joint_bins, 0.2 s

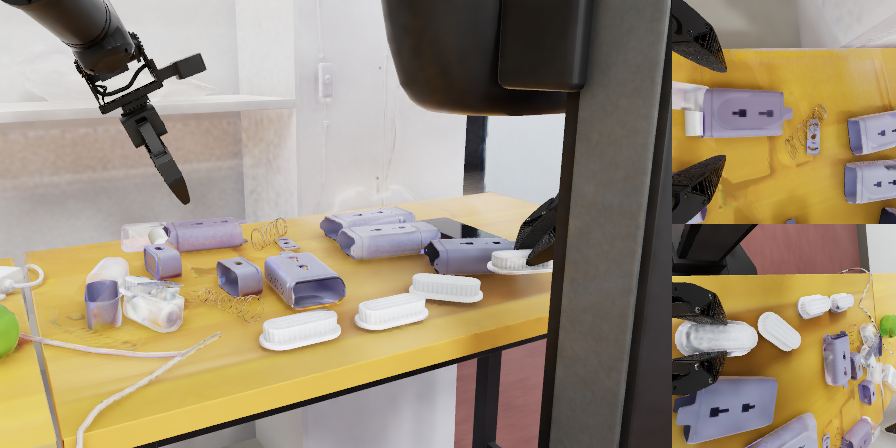R joints 11 -89 67 -135 -14 -1 -6, 85 -138 48, 20 69 -70, 97 -26 2, 28. L joints -68 50 -84 -77 16 13 -65, 497 214 80, -6 -41 -91, -99 14 0, 92. Camera -528 491 309, 85 -46 -25, -48 -88 0

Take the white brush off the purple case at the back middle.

131 133 131 139 134 122 126 39 128 128 128 128 128 128 128 255
